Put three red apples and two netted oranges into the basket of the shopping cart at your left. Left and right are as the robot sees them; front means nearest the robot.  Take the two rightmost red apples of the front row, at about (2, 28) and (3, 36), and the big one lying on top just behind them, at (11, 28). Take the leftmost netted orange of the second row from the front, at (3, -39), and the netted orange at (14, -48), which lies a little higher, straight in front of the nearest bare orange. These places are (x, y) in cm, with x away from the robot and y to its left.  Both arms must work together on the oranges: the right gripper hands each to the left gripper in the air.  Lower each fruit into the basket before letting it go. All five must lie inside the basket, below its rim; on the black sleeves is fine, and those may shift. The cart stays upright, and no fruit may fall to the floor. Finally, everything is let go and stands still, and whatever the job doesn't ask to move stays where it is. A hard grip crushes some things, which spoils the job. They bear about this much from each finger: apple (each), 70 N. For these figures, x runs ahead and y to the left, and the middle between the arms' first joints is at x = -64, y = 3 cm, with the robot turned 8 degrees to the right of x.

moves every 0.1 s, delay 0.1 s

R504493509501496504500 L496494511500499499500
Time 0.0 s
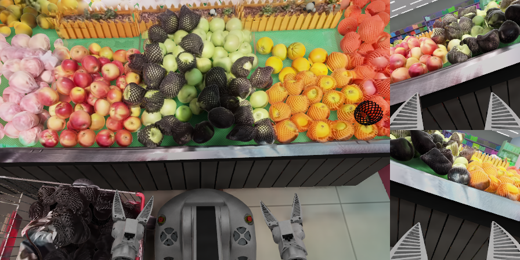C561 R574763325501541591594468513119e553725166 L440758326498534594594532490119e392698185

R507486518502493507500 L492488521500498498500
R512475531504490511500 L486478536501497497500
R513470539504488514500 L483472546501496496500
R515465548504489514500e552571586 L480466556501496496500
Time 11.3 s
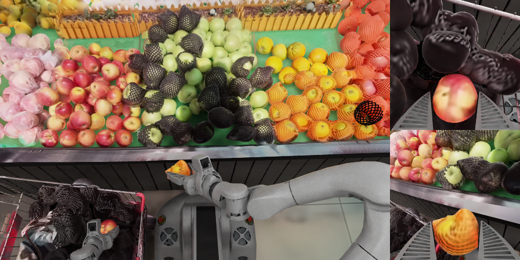C561 R476750347446568550583531547082e604659300 L397836308494588546599500513080e390715199

R483506497
R492502498
R495497502
R495495502
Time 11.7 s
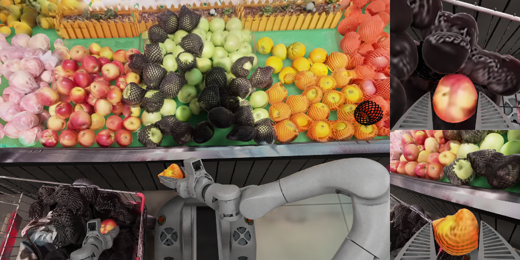C561 R473753346446569548582531548082e600663303 L397836308494588547599500513080e390715200

R496495502
R496495502
R497497501
R498497501
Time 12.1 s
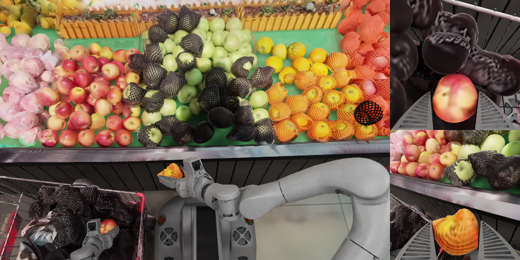C561 R472752346445568549582532548082e600663304 L397836308494588547599500513080e390715200

R499498501
hold
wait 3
L500500500500500500514
L500500500500500500514
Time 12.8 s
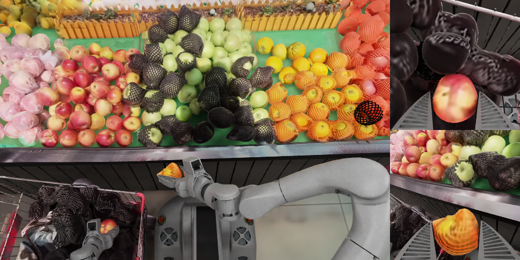C561 R472752346445568549582532549082e600663304 L397836308494588547599500513081e390715200

L500500500500500500511
hold
hold
hold
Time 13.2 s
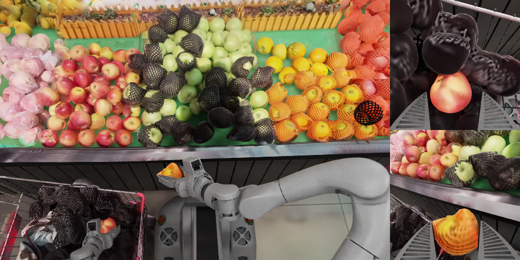C561 R472752346445568549582532549082e600663304 L397836308494588547599500513091e390715199

hold
L500488500
L500475500
L503459496
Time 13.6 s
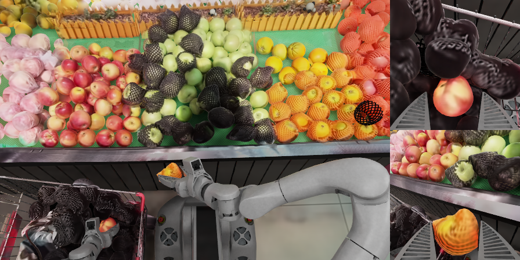C561 R472752346445568549582532549082e600663304 L396830310493587548599500514091e390713198

L504450493
L513443496503505498500
L521441498508510496500
L534449498513515493508
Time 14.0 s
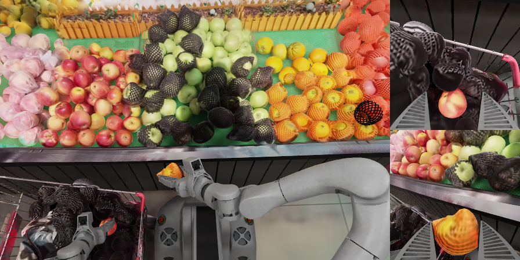C561 R472752346445568549582532549082e600663304 L399806312499584555600497507091e392706190

L540458499517518492508
L543462503520519490509
L541464505522520490506
L538466506522519490508e518510482
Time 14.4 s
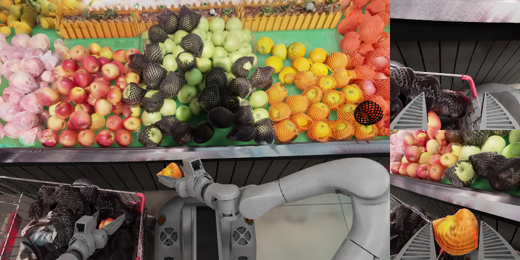C561 R472752346445568549582532549082e600663304 L416789316526564572596487476101e398700178

L536465508522519491506e514523492
L535461512523519491508
L535460514524519491506
L536460515524519491508
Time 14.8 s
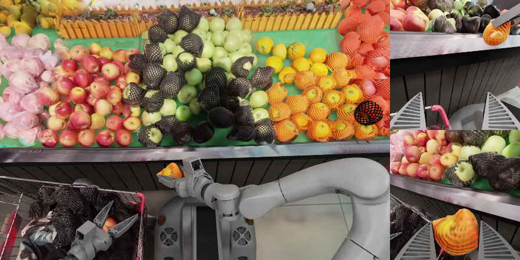C561 R472752346445568549582532549082e600663304 L432776319555535576583487446110e401708179

L537460516524519491506
L539462521522517492506
L542463525520515493500
L541469530514510495500
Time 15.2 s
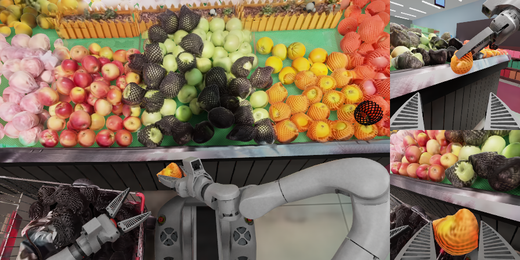C561 R472752346445568549582532549082e600663304 L448765324574510567568495426116e399721189

L539477533508505497500e493517534
L537486532504502499500e493510528
L537490530
L530494525
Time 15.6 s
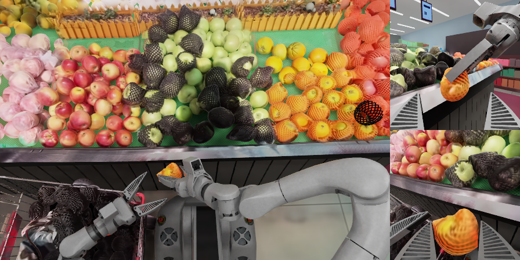C561 R472752346445568549582532549082e600663304 L465757337578500562562501422117e397729202

L524495520
L519497516
L518498515
L510499509500500500492
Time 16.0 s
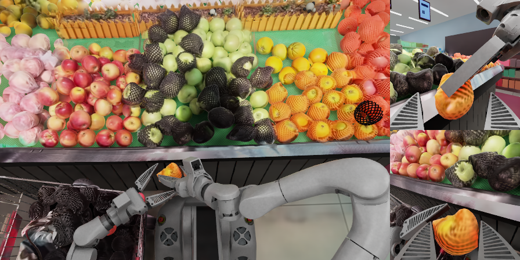C561 R472751346445568549582532549082e600663304 L474757344579500562562501421117e397732208

L503498504500500500492
L501500501500500500484
L501501501499500500484
L500501501499500500484
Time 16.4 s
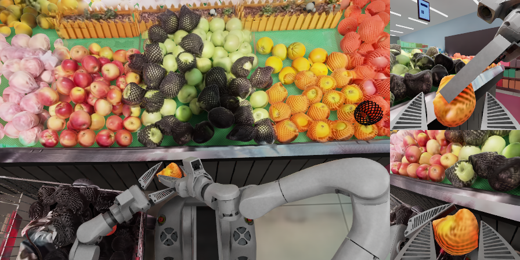C561 R472751346445568549582532549082e600663304 L474756345579500562562501421094e397733210

L500500501499500500484
L500499500500500500484
L501499499500500500484
L502499499500500500484
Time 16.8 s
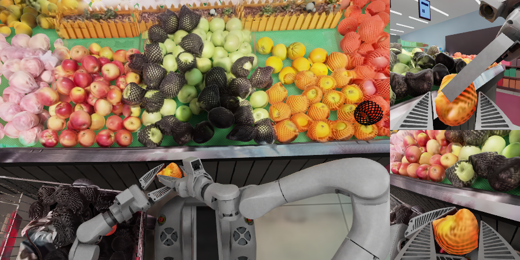C561 R472751346445568549581532549082e600663304 L474756346578500562562501422077e397733210

L501499499500500500484
L501499499500500500484
L501499499500500500492
L501499499500501500492
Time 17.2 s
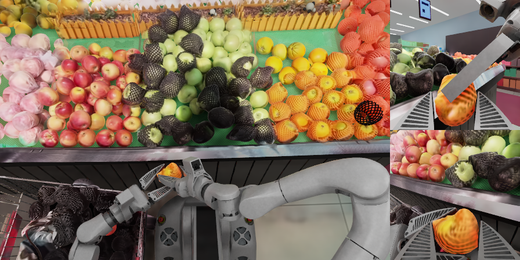C561 R472751346445568549581532549082e600663304 L474756346578501562562501422076e397733210

L501499499500501500492
L501500499
hold
L501499499
L501499499
L501500499
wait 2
R500501500500500500524
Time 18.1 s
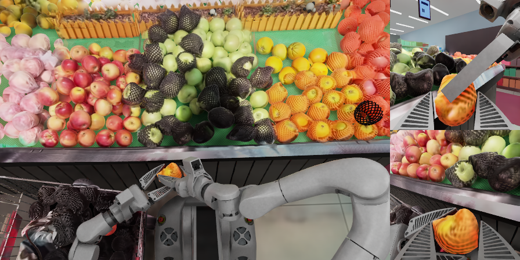C561 R472751346445568549581532549082e600663304 L474756346578501562562501422076e397733210

R500501500500500500524
R500501500500500500517
hold
hold
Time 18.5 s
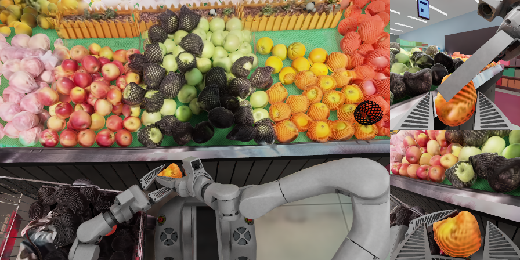C561 R472751346445567549581532549103e601663303 L475757345579501561561501421076e397733210

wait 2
R507493493
R514485487
R525473480
R534468476
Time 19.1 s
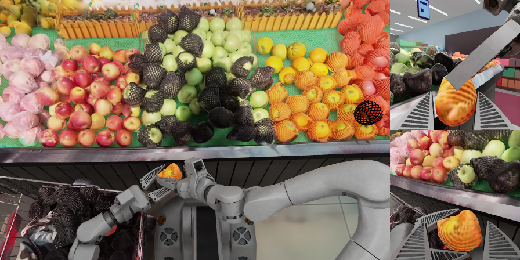C561 R476745342444567549581532549103e607661298 L475756345579501561561501421076e397733210

R547468490500505497500 L492506494
R558473505500509496500e542501456 L484512487
R563479518500512495500e537509459 L473522477498498501490
R564484524500514494500 L467528470495497503490
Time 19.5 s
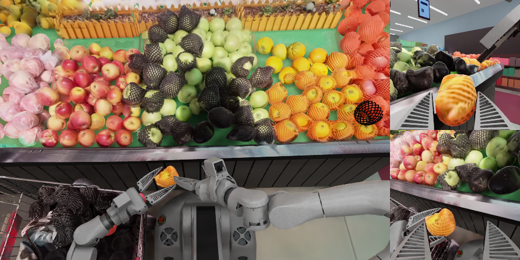C561 R497735342452570554587528541103e620658284 L469760341578501562562501422076e397730205

R564486527500514494500 L464536462488494507490
R564487527500513494500 L463540456482492510490
R564486527500513494500 L466544450477491512490
R563486526500514494500 L467546448475491513490
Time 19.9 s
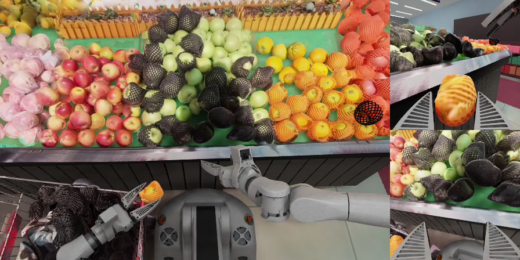C561 R522730353469573561595520524103e628661273 L452772327569524568571496430076e396717191

R563487526500514494500 L468546447475491513490
R563488525499513495500 L467545448476490513490
R562490527499514494500 L466544448476490513490
R562492529499515494500e500491495 L465543448476490513490
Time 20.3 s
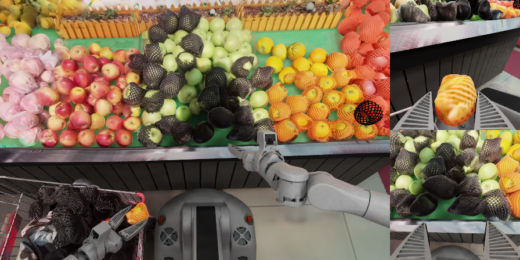C561 R547725365488574566599512505103e631662268 L437788309552557564582490443076e397699179

R558500533498515494500 L465542449476490513490e511485484
R555501539499516493500 L465541450477490513490e510498488
R548513543497518493500 L467540459480490512490
R542524546496519493500e468470540 L471542465483492511490
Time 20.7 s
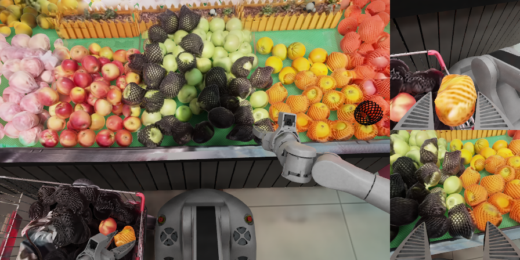C561 R568725382509575565598504482103e626656273 L422804290531582549591490460076e399695175

R533533549495518493496e459478551 L483546477489496507490e498520508
R524536550495517493500 L492547488495498503490e500527508
R515537545496515494500 L494542498
R510537539496514495500 L495536503
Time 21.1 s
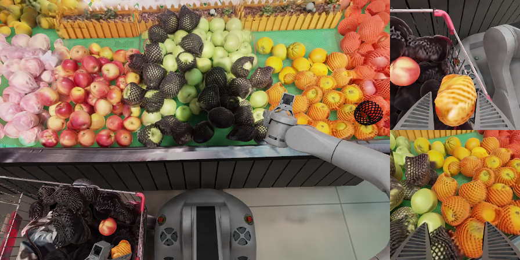C561 R580736402531576557591494458099e611651290 L419823282524588540593491465075e398701178

R506530527496510497500e461512534 L497528504
R503521520497507498500 L497522504
R501512509498503499500 L497519503
R499508500 L497517502
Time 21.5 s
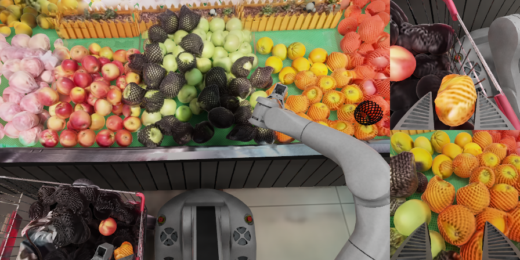C561 R583744412539577551585491449099e600655301 L419832282524588541593491465075e397706181

R498504497 L497509502
R499503497 L498503502
R498503497 L499500502
R499502498
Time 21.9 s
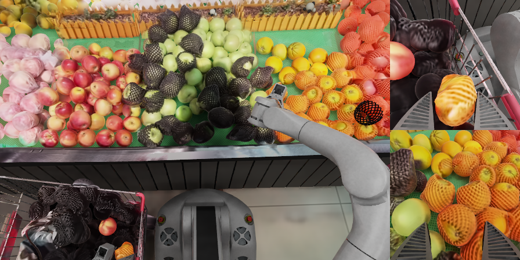C561 R583745412539577550585490449099e599656302 L418835283524588541593491465075e397708182

hold
hold
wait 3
L500500500500500500514
L500500500500500500514
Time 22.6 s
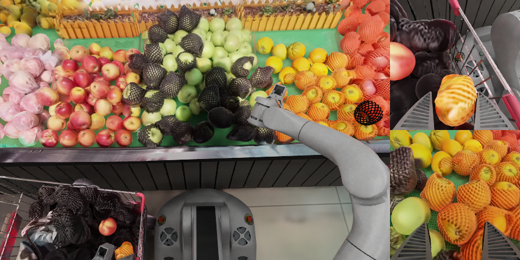C561 R582745411539577550585490449099e599656302 L418835283524588541593492465077e397708182

L500500500500500500511
hold
hold
hold
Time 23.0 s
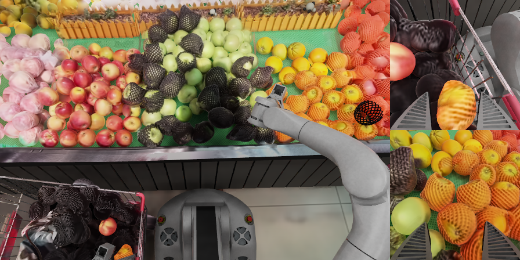C561 R582745411539577550585490449099e599656302 L418835283523588541593492465087e397708182

hold
L500488500
L500476500
L502461496
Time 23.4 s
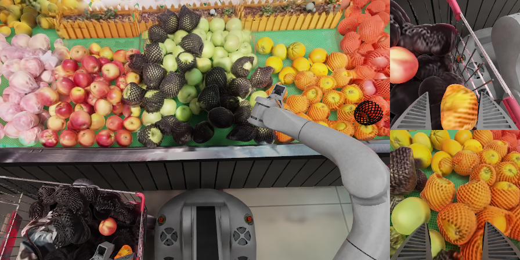C561 R582745411539577550585490449099e599656302 L417832285523588542593493464087e397706181

L503452493
L505444499500500499500
L506441505502499499500
L508442518506498499500e516504484
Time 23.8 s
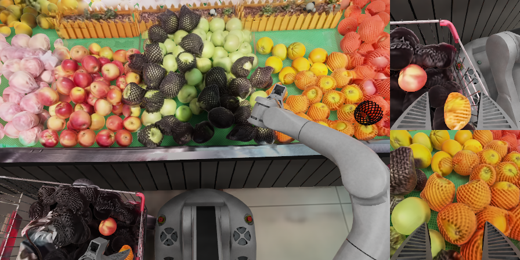C561 R582745411539577550585490449099e599656302 L417807288523586545593494465087e400700176

L509447528509497498500e517516488
L510448540512496497500
L509450545514496497500
L508451547515495498500
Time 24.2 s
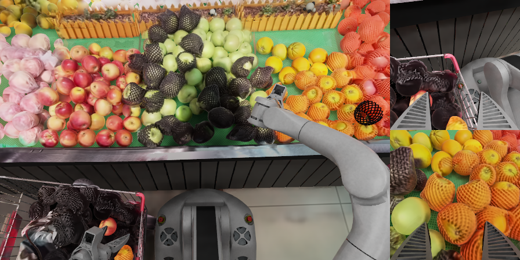C561 R582745411539577550585490449099e599656302 L421787302523578558595496468087e404705173

L507450547514495498500
L508449548514496497500e498523514
L507449549515496498500e494519517
L506453551515495499500
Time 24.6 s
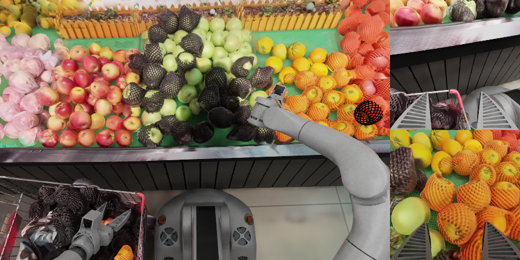C561 R582745411539577550585490449099e599656302 L423770318521566572596498473087e405715177

L507454553515494499500
L507463558512491501500e484530547
L506471563511489503500e477524559
L502484568509485506495
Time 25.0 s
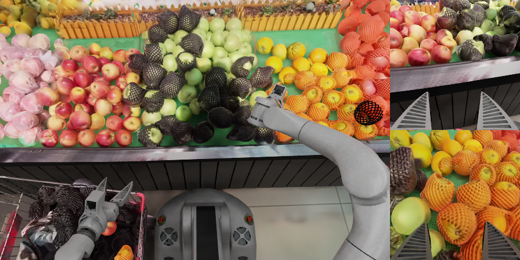C561 R582745411539577550585490449099e599656302 L426755343510551585599503486087e401728196

L500489571508483506495
L498493565506484506493e491520585
L497494559505486506500e499514578
L495495544504489504500
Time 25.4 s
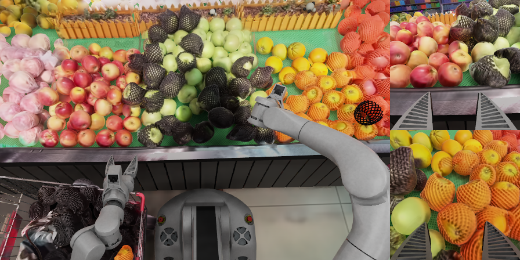C561 R582745411539577550585490449099e599656302 L427757367487546588599512509079e398738223

L496493533504491503500
L497495517502495501500
L499496507e507506507
L499498501e504504500
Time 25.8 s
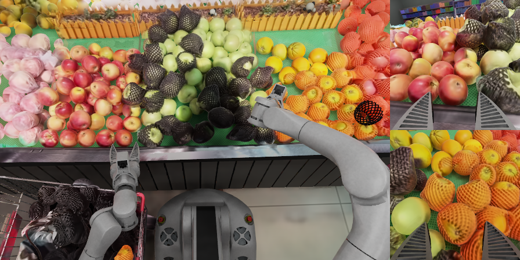C561 R582745411539577550585490449099e599656302 L426755375479542588598513517079e400741236

hold
hold
hold
hold
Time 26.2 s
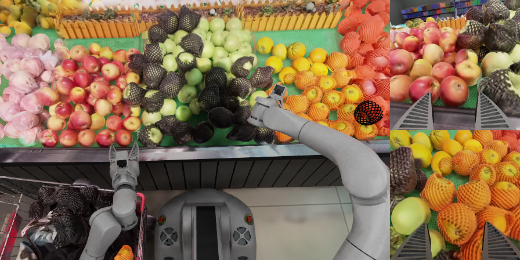C561 R582745411539577550585490449099e599656302 L426755375479543588598514517079e401742237

hold
hold
R503506503500501500500 L499503507500499500500
R505512506500503500500 L497505513500498500500
R507516508499503500500 L494507517501496500500
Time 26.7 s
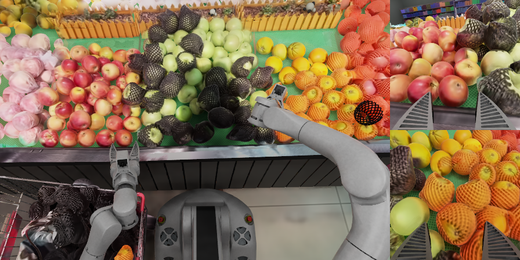C561 R584747412540577549584489448099e598657303 L425757377478543587597514517079e402743239

R506516508499503500500 L493506517501496500500e517514512
R503510505 L496504511e518515507
R501509504 L499506508500498499500
R501508504500501501500 L497506509
